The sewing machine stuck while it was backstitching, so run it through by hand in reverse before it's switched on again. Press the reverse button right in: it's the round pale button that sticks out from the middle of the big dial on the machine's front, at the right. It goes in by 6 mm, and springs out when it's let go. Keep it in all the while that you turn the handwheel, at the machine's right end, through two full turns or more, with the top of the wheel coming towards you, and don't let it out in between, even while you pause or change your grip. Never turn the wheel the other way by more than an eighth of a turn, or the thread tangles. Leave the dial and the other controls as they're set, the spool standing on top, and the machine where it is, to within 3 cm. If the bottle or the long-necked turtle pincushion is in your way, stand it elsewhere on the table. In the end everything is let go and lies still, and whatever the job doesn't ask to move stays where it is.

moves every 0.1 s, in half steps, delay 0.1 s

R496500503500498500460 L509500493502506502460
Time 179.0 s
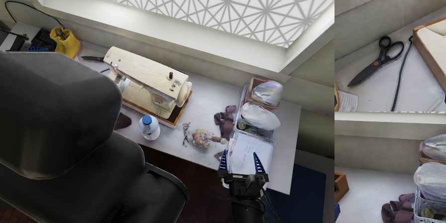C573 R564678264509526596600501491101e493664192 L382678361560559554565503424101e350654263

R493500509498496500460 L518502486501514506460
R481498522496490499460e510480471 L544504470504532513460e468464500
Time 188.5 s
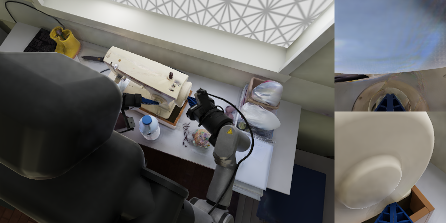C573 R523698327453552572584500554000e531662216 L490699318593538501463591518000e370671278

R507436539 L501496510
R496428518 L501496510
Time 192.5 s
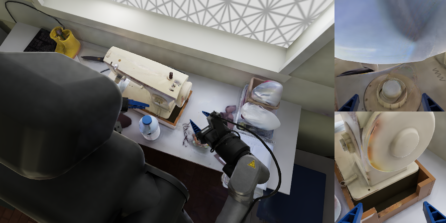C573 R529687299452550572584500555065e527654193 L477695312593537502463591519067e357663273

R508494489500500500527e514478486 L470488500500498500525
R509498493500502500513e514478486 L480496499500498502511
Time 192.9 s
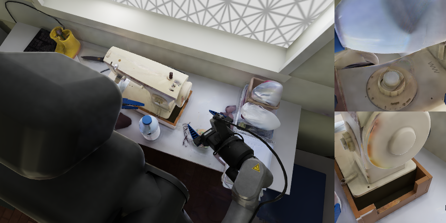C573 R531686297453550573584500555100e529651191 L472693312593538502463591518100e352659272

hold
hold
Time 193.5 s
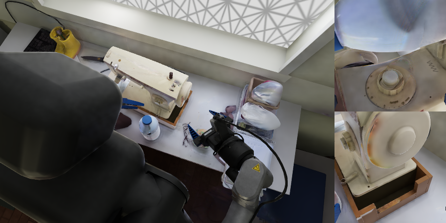C573 R531686297453550573584500555100e529651191 L472693312593538503462591519100e352659272

hold
hold
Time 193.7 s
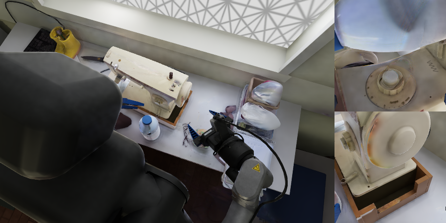C573 R531686297453550573584500555100e529651191 L472693312593538503462591519100e352659272

hold
hold
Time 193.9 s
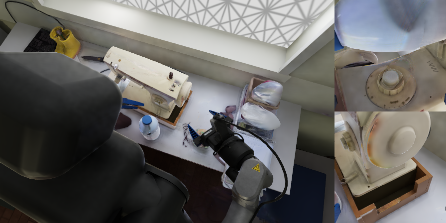C573 R531686297453550573584500555100e529651191 L472693312593538502462591519100e352659272

hold
hold
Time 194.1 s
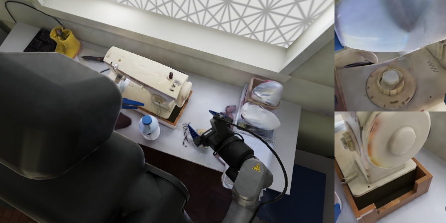C573 R531686297453550573584500555100e529651191 L472693312593538502462591519100e352659272

done
